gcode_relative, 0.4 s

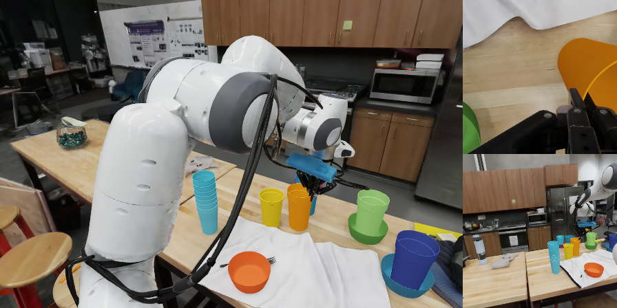R 612 -130 140, 0 9 -100, 21 97 9, 3. Camera -131 -300 660, 76 48 -43, 51 -86 -5

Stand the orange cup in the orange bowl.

G91 G1 X0.1 Y0.2 Z0.3 A0.0 B0.2 C0.0 S0.4
